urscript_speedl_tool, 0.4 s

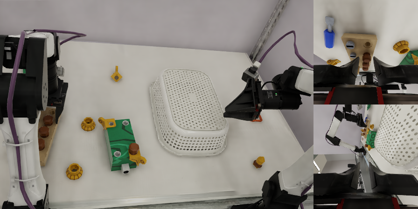R 312 543 543, -96 26 8, 27 94 22, 31. L -199 685 552, -2 100 1, 100 1 8, 49. Camera 731, 14 71 69, 98 -19 0

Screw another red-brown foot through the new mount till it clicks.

speedl(in_tool([0.000, 0.000, 0.000, 0.00, 0.00, 0.00]), a=5) # right
rq_move(168) # right
speedl(in_tool([-0.002, -0.002, 0.001, 0.00, 0.00, 0.00]), a=5) # left
rq_move(120) # left
